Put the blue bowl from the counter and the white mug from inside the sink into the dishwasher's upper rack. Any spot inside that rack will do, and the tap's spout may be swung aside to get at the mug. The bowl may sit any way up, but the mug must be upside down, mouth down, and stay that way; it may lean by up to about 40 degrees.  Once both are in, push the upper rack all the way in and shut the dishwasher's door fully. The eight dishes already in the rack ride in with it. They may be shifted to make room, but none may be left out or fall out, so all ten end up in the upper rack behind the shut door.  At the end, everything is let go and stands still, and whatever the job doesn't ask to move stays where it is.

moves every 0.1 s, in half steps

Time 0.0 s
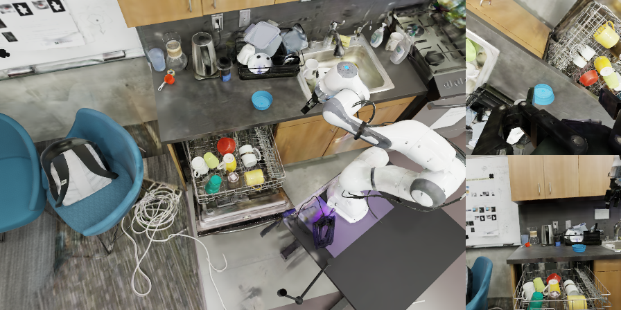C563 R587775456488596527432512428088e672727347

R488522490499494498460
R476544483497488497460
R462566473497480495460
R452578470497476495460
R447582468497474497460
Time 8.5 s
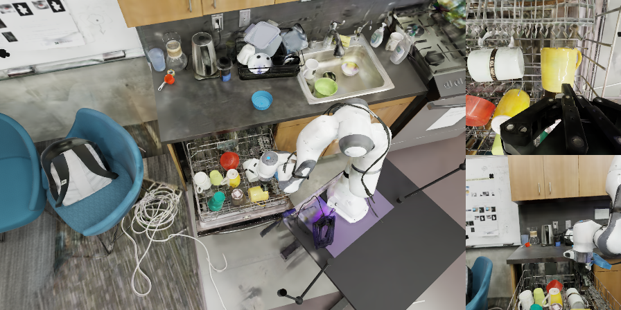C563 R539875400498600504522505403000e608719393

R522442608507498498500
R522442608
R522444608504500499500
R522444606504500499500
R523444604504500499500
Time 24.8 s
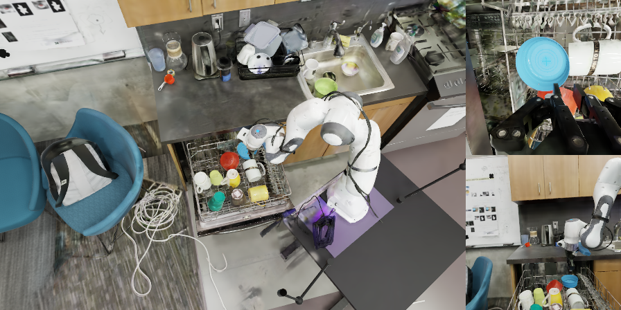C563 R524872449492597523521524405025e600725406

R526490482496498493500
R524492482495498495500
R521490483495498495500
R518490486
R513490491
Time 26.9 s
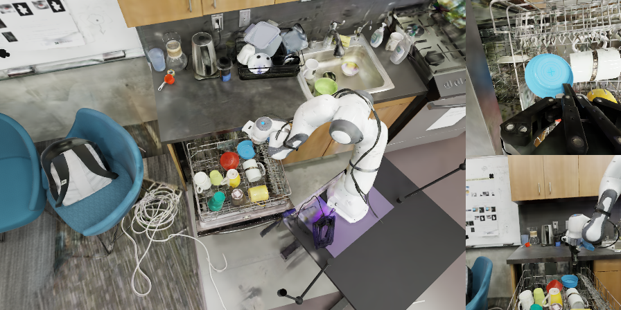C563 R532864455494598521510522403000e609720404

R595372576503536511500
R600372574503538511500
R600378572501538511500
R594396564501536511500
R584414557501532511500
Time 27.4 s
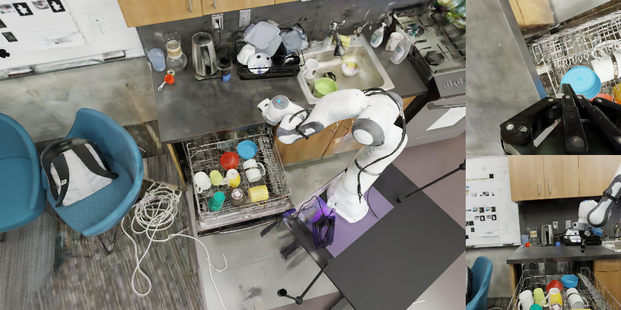C563 R547844470494597524486523404000e626713398

R575430550502530509500
R572442547500528508500
R569448549500528508500
R568450552499530510500
R568452554501532511500
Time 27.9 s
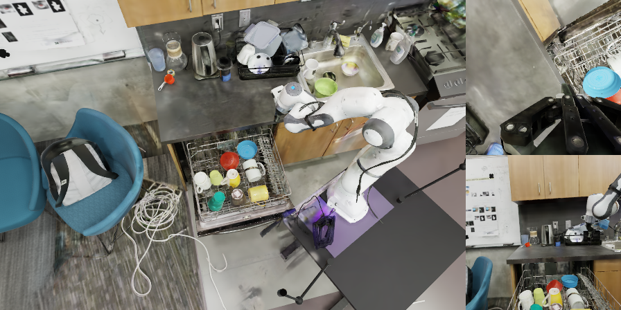C563 R559834481493596526468522408000e635711394

R570454555501532511500
R568456554501532511500
R569460557499534510500
R569462559499536510500
R566464560502536509500
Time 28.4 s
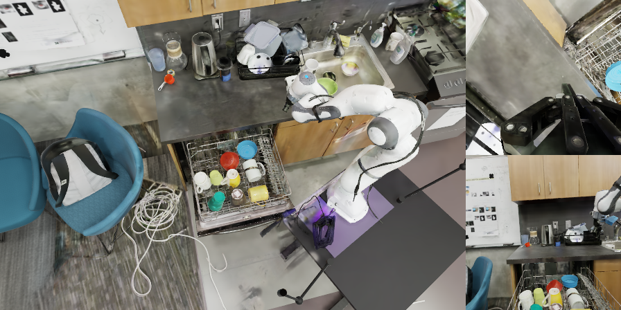C563 R574827494493596528448520417000e640711392

R565464564502536509500
R565466566502536509500
R566468568499538510500
R565470570499538510500
R565472572499538510500
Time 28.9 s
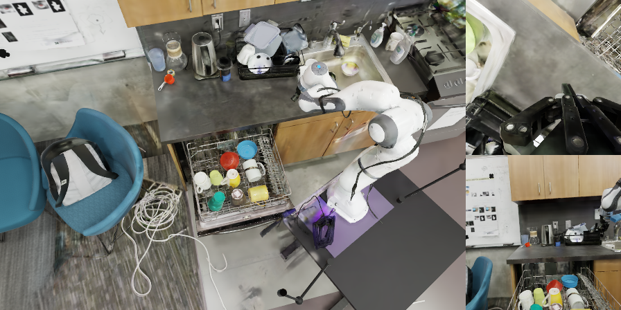C563 R587822505493595530431517430000e642711393

R564476574502536509500
R564480576500536508500
R563484580500536508500
R560486583500536508500
R559486587500534506500
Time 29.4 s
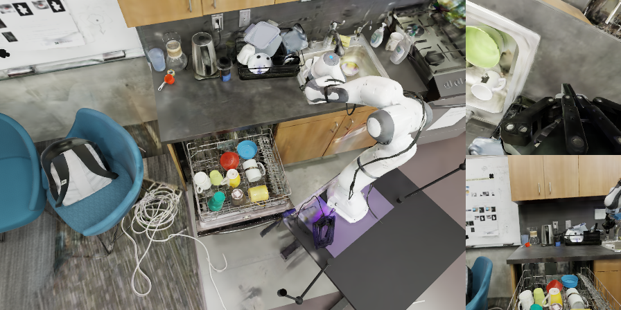C563 R600818517493595532417512446000e642711396

R558488589500534506500
R558488591498532506500
R556490595499532504500
R555490599499530504500
R553492600499528504500
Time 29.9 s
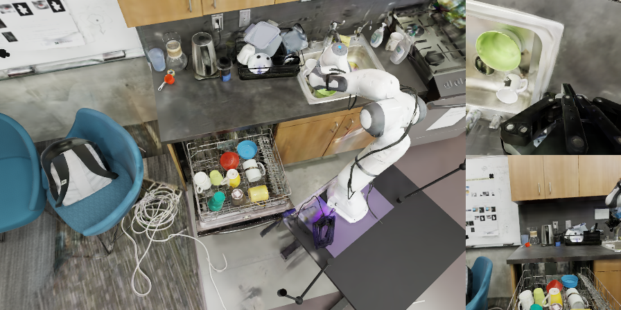C563 R611816531494594533408507462000e639713403

R550494601499526504500
R550496603499524502500
R549496605499522502500
R546500609500520500500
R543500612500518500500
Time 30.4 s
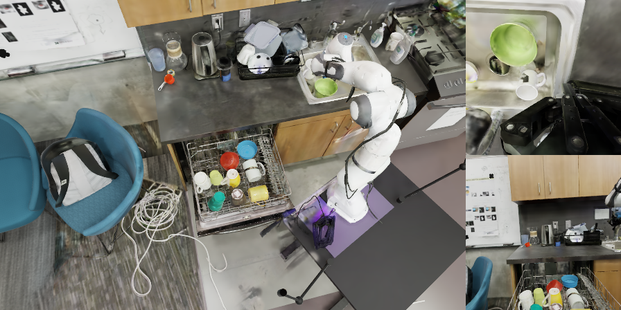C563 R620815547495594534403503476000e633716413

R541502611500516500500
R538504615500514500500
R538504617500514500500
R536504616500512500500
R535506618500512500500
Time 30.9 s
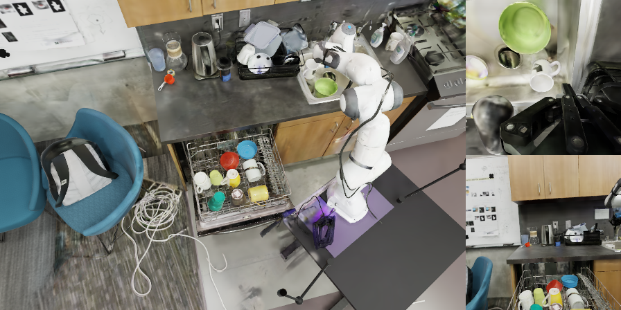C563 R627815564496594534401500486000e629723427

R534506617500512500500
R532506617500512500500
R544506608500510500500
R558508597501508498500
R560506581501506498500
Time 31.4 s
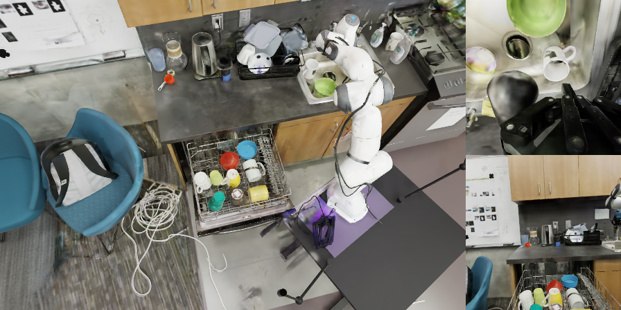C563 R637816579497594534400499494000e629733440

R569506557
R577504538
R560500523
R568498515
R580498510
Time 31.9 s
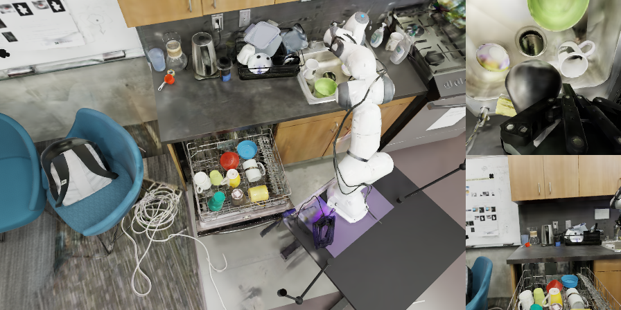C563 R649817584497594534400499495000e633737445

R570498509
R580498512
R581500514
R570500516
R567500519
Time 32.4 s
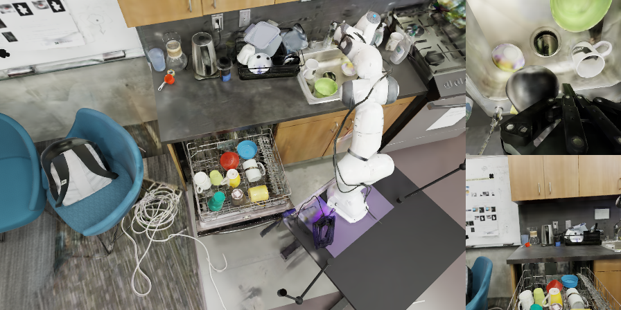C563 R662817584497594535400499495000e638738446

R561500521
R552500523
R548502522
R542502520
R536502519
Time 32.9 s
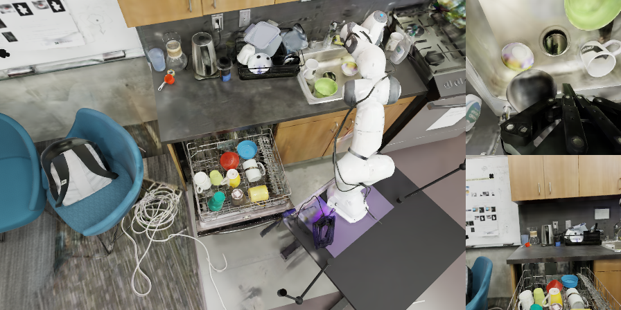C563 R670817585497594535400498495000e641740448

R532502517
R530500519
R531500517
R531500517
R525500515
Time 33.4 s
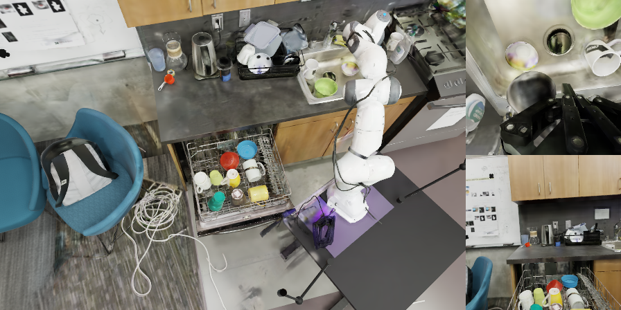C563 R674817586497594534400498495000e643742450

R519500514
R515500513
R511500511
R509500511
R508500508
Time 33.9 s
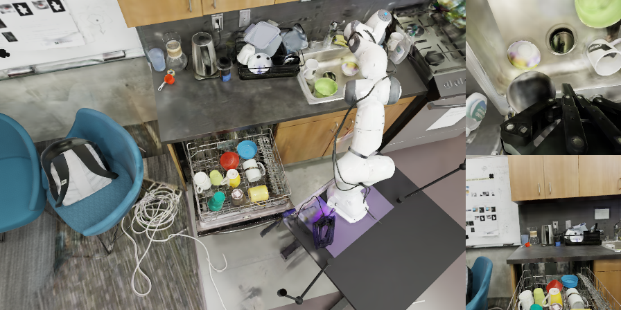C563 R675817588497594534400499494000e643743451

R505500505
hold
hold
hold
hold
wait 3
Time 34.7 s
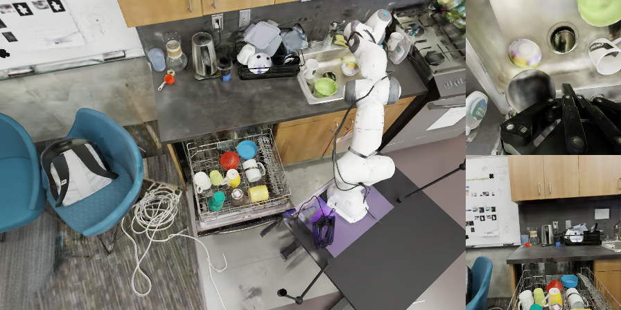C563 R676817589498594535400500494000e644744451

hold
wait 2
R475508499499506502500
R451516503499510502500
R423526508501516502500
R406536509501518502500
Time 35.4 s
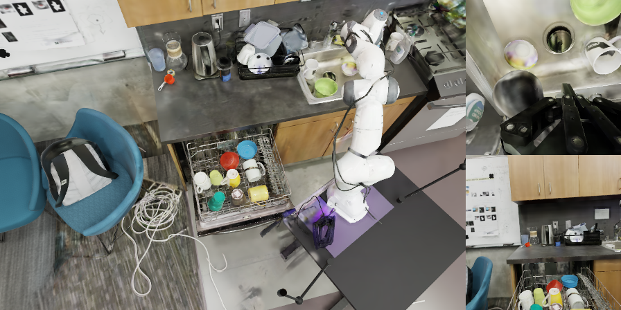C563 R672818589498594534400499496000e642744451

R401544512504520501500
R407550513504522501500
R418556517506522502540
R426562519506520502540
R438570522506520502537
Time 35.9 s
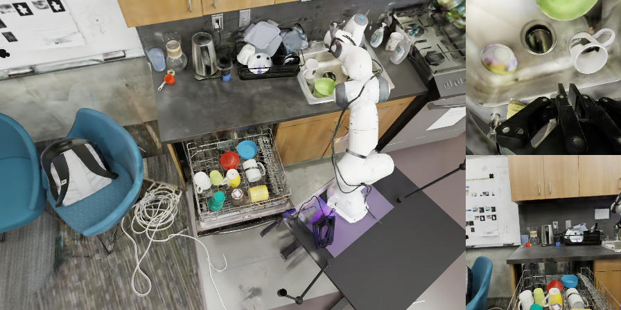C563 R653827592500594535400498507017e634747453

R443576526504518501528
R450582530504518501518
R455580535504516501509
R468558533506512500500
R472550534506512500500
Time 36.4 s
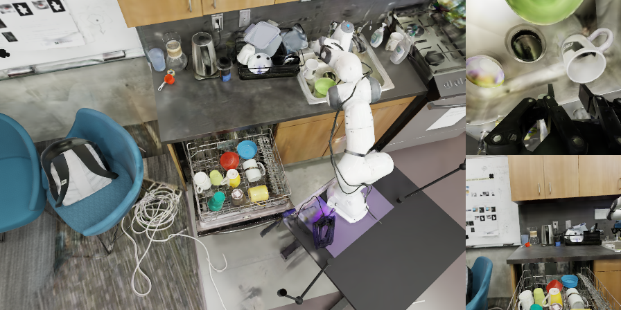C563 R645841595503594535401497514041e630755457

R474544532506510500500
R475540530506510502500
R475538528506508502500
R480528526506508502500
R481524524506508502500
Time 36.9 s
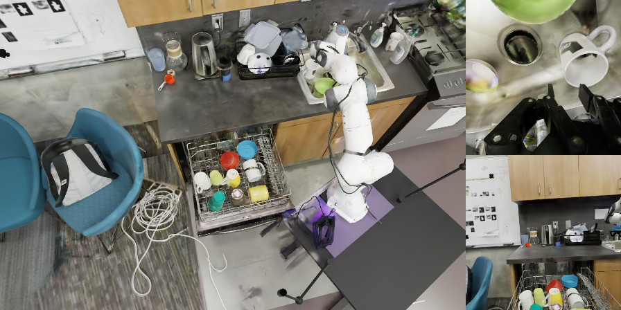C563 R642847598504593535402497517041e629760459

R481520522506506502500
R482520520506506502500
R483520518504506501500
R481522517504506501500
R481522517504506501500
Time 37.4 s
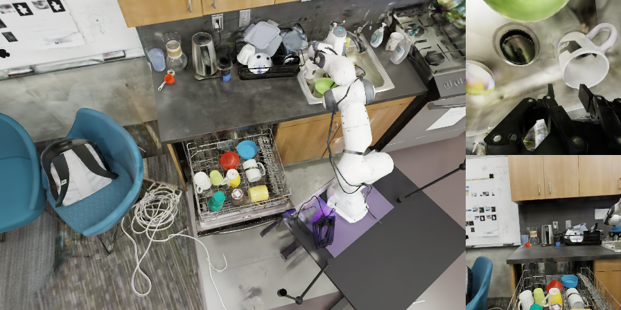C563 R641850599504593536402497519041e628764460

R483518516504506501500
R486514513504506501500
R489508511504504501500
R491506510504504501500
R492504508504504501500
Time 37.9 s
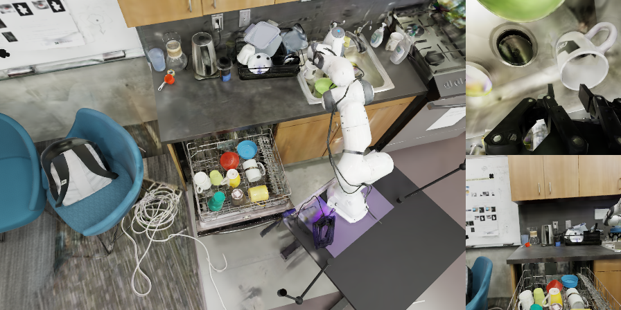C563 R640851600504593536402497519041e628766461

R492504508504504501500
R492504508
R495504505
R497504503
hold
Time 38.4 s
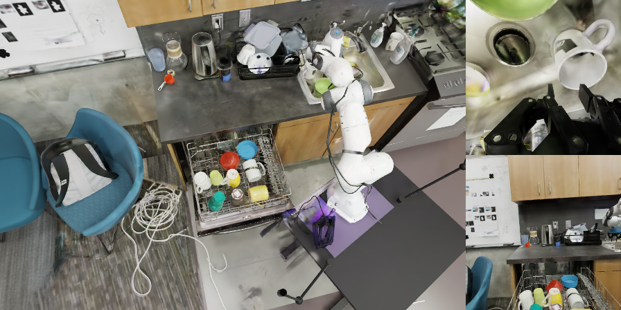C563 R639852601505593537402497521041e628766461

hold
hold
hold
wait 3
R499526502
R500552506
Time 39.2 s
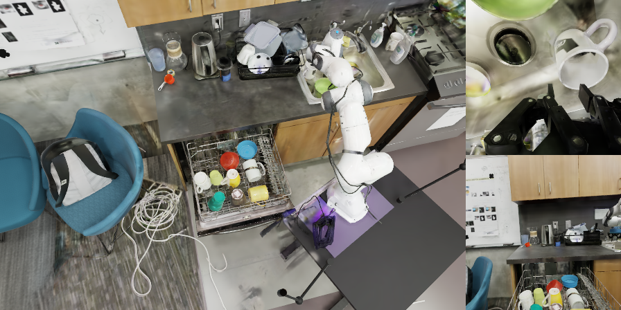C563 R639853601505593537402497521041e628768462

R503578511
R503594518
R504590522
R503580526
R500548523503500505500
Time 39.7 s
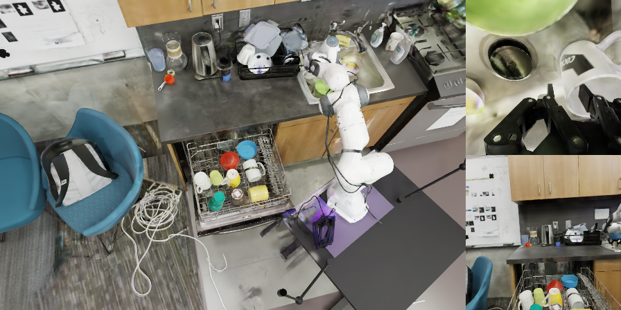C563 R640867602507593536402499521041e628777464

R498522520502500507500
R498504516502500507460
R497494512502500507460
R496496507500500506463
R497498503500500506473
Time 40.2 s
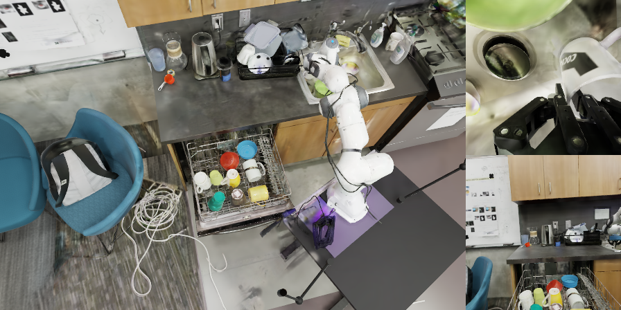C563 R640870604506592538402498521013e630781465

R498502501499500504483
R500502500499500504492
R501502498499500502492
R499502498498498499492
hold
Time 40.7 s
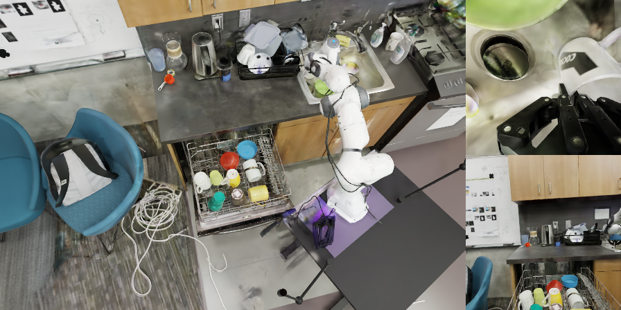C563 R640870605504592538402496522008e631781465

hold
hold
hold
R499474496
R501448496
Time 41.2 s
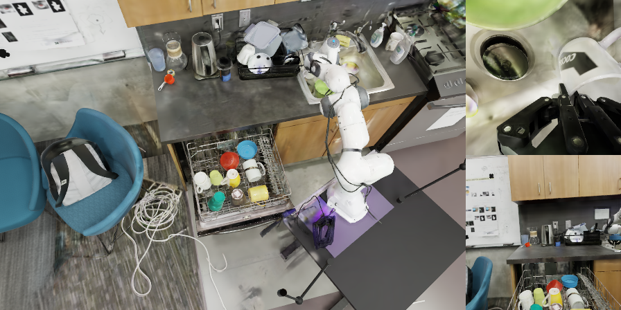C563 R640870604504593537402496521008e631780465

R504406487
R510364480
R516332467
R515362463
R517362449
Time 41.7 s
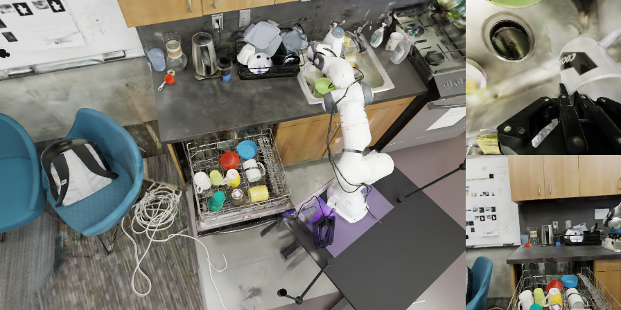C563 R640851605503592538402495520008e630770463

R516372444
R519372441
R518384445
R515400448
R512432456
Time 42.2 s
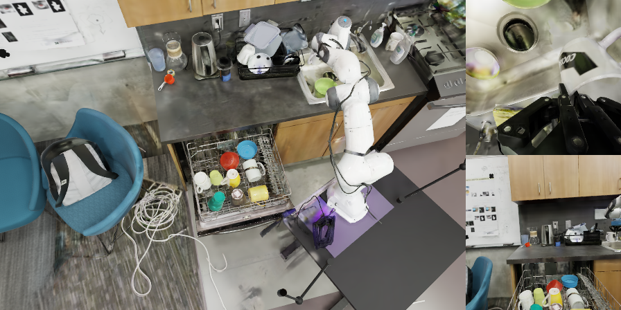C563 R641832600503593538402495520008e630757458

R512458464
R511476470
R511484476
R510482480
R509478482
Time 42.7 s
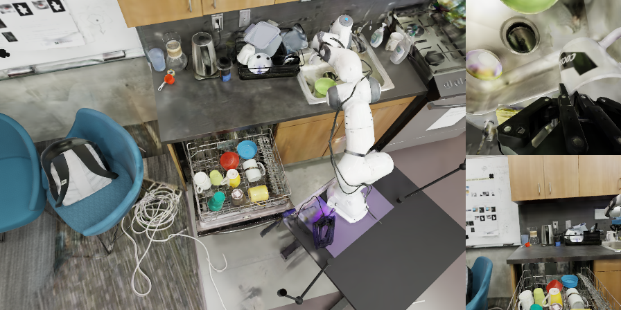C563 R642830598504593537402496520008e630754456

R509478484
R506486485
R507500490
R505510495
R504514499
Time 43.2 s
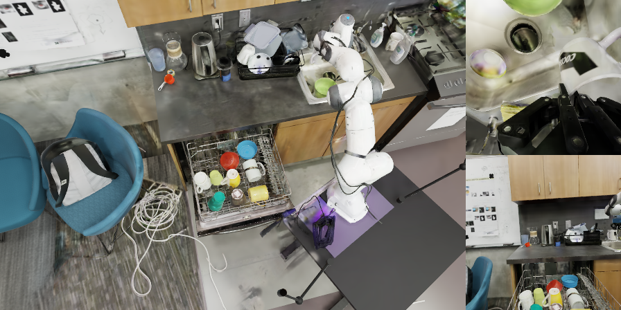C563 R643827595504593537402497520008e629750454

R501510504
R498504506
R498498508
R498498508
R500498508
R500498506
R500498506
R500498506
R500500506
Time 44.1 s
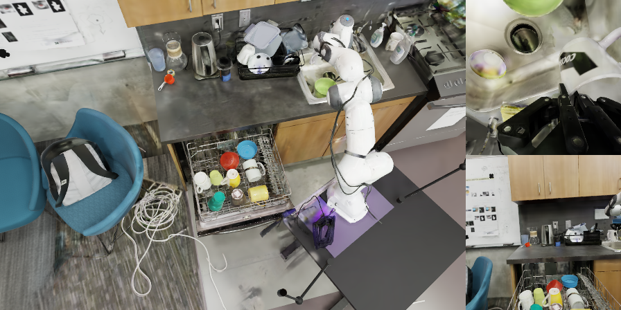C563 R643828595505593537402497520008e629750454

R501502504
R501504504
R501504502
R503504503
R504502501
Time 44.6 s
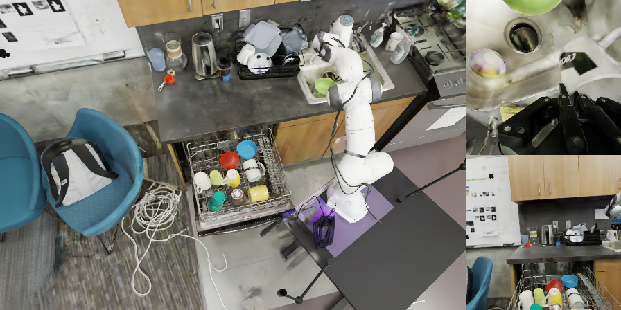C563 R642828596505593537402497521008e629750454

hold
hold
hold
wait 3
R491500473498498493492
R486498446497496487492
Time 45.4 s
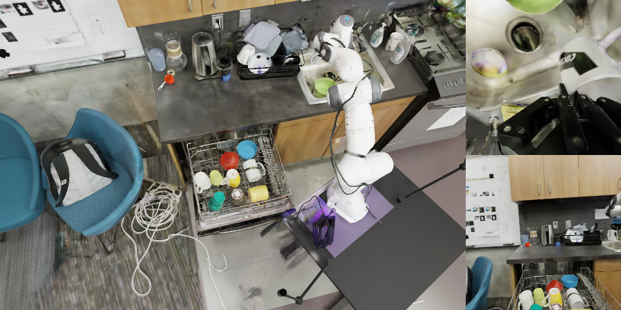C563 R643828596506593537402499520008e628750453

R479496419496494478492
R473492397496492476492
R471488382497492474492
R474488372496492476492
R479490367496490476492
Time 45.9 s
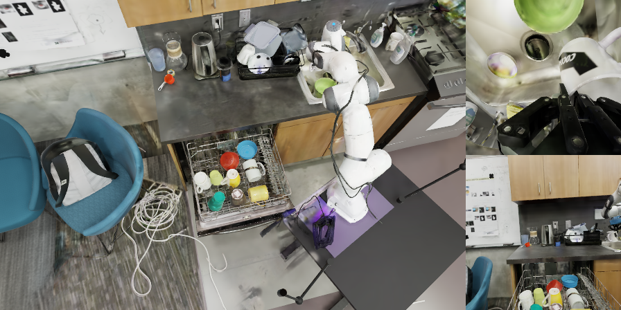C563 R639828585520591535402515516008e621743446

R480492365496490476492
R479494367496490476492
R475496368496488476492
R465498372496488476492
R460498377494486476492
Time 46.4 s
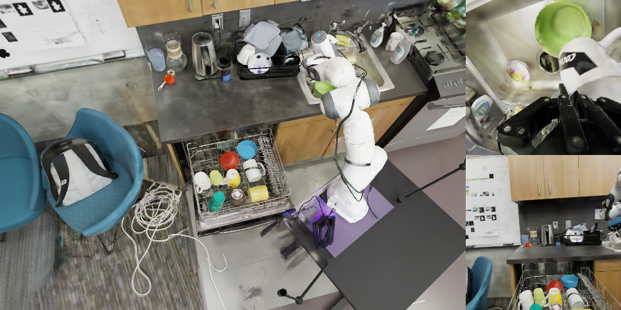C563 R634825565539586534408538509008e613732431

R452500383495486474492
R446502387493486473492
R441504392492486471492
R437504397490486470492
R434502409490486468492
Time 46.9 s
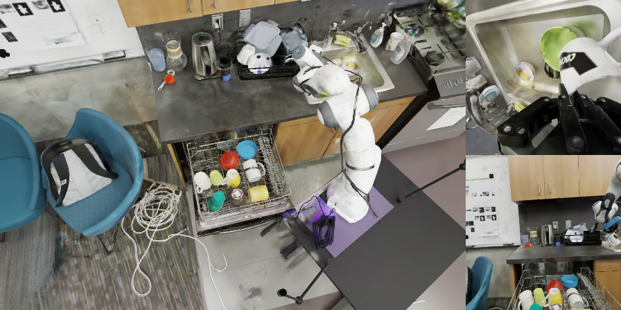C563 R623825550554577535418557501008e607727420

R431502418491486466492
R428502430491486466492
R426502440489488464492
R425504450490488462492
R422502459491488458492
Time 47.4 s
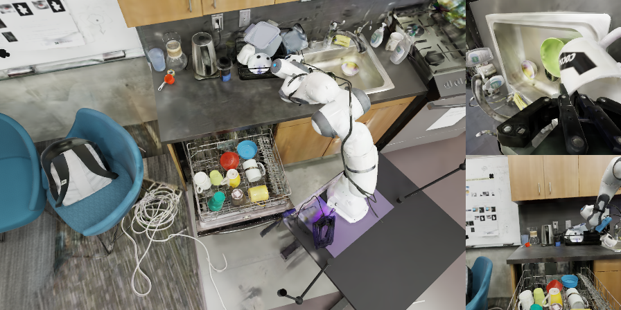C563 R609825539565567536431572492008e601728414

R418502467493486457492
R417502470493486457492
R416500472493488457492
R418500473492488456492
R418498473492486454492
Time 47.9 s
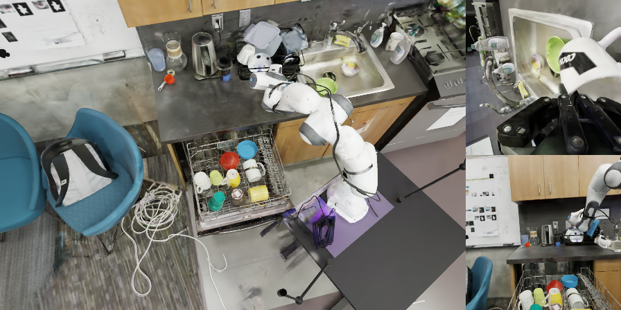C563 R590826532577549540452587485008e588737411

R418496475490486454492
R416496474488486453492
R416494474488486453492
R416498474488486453492
R424500476490488456492
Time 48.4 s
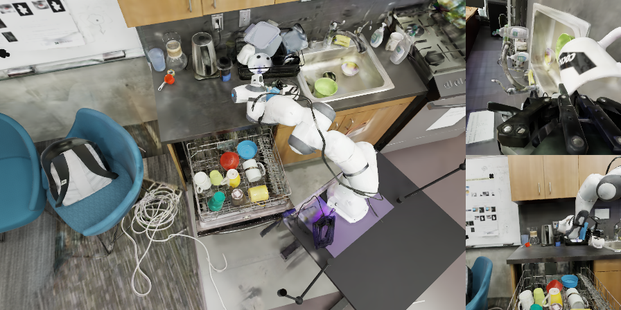C563 R574826527584531545476595479008e577748408

R442502484489492464492
R459512491491494473492
R474518495491496479492
R484522498492498483492
R489522495491498487492
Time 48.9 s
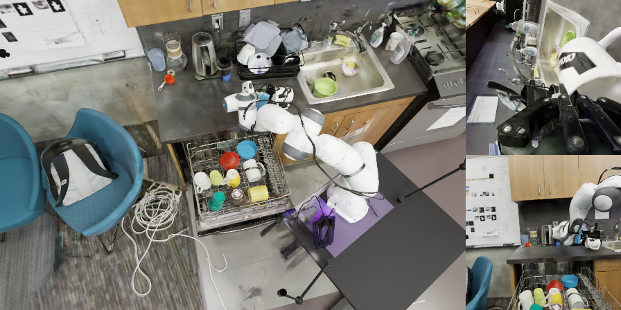C563 R565830525585521548488597478008e572758408

R493520496493500490492
R499518496492500492492
R501518496491502493492
R503518497491502495492
R504520495491504495492
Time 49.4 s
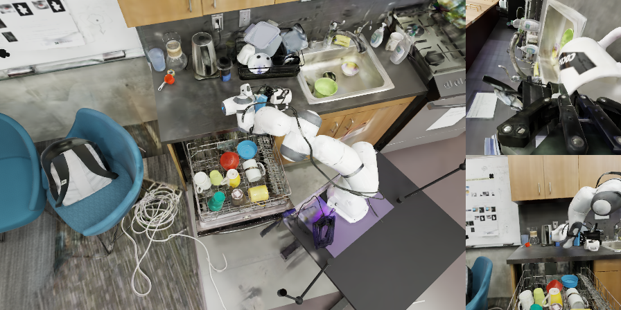C563 R563833525585519549491597478008e570761408

R504518493491504495492
R506514493491504495492
R507510491493504496492
R508508492492504498536
R509506490492504498536
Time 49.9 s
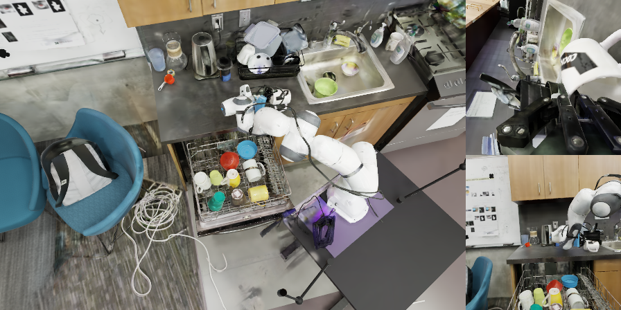C563 R563834525585518549492597478015e570763409

R509506490492504498535
R507508491492502500525
R506510493492502500516
R505510495494502500506
R503508497
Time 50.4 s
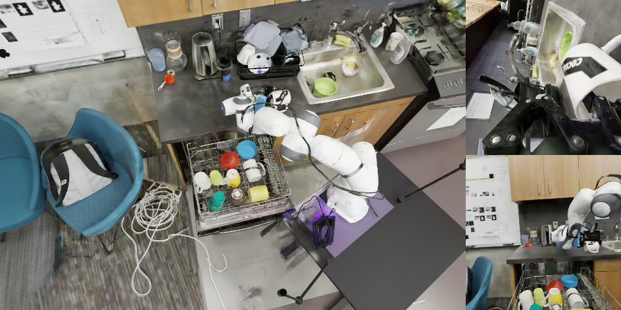C563 R564835525586519547493597475045e570763409

R501506496
R499504498
hold
hold
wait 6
R474496495
